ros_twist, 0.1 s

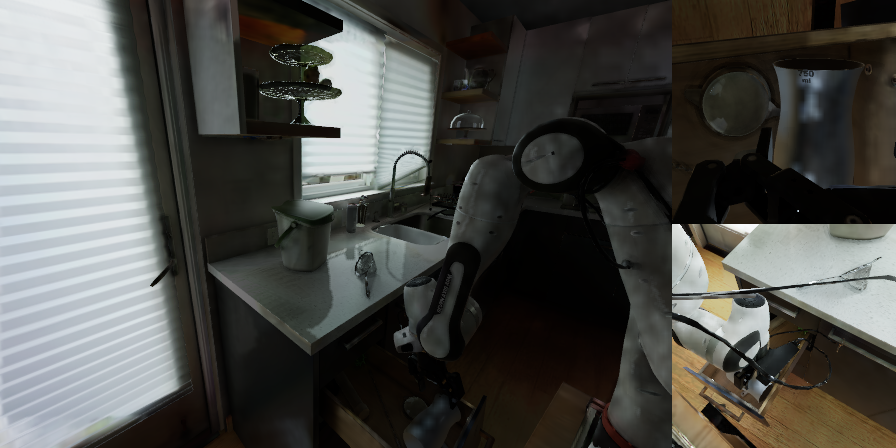R 339 29 -196, -23 -10 -97, -97 -3 24, 89. Camera 56 608 466, 76 -58 -28, -60 -80 2

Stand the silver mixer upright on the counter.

twist: {linear: {x: 0.000, y: 0.000, z: 0.000}, angular: {x: 0.00, y: 0.00, z: 0.00}}
gripper: {position: 0.089}
